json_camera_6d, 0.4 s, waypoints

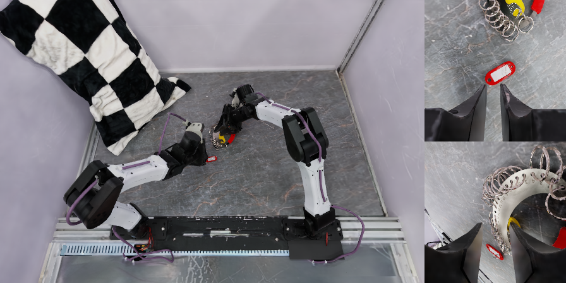R 31 -46 1082, -67 23 71, 74 35 58, 33. L -33 55 1004, 39 -22 89, 92 8 -38, 14. Camera 956, -3 -48 -88
{"right": {"position": [0.031, -0.046, 1.082], "rotation": [0.114, -0.906, 0.408, 0.738, 0.352, 0.576], "gripper": 0.033}, "left": {"position": [-0.033, 0.055, 1.004], "rotation": [-0.012, -0.971, -0.238, 0.920, 0.083, -0.383], "gripper": 0.014}}

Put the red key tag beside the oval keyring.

{"right": {"position": [0.034, -0.072, 1.059], "rotation": [0.223, -0.870, 0.439, 0.627, 0.473, 0.619], "gripper": 0.034}, "left": {"position": [-0.025, 0.066, 1.002], "rotation": [-0.002, -0.981, -0.195, 0.929, 0.070, -0.363], "gripper": 0.014}}
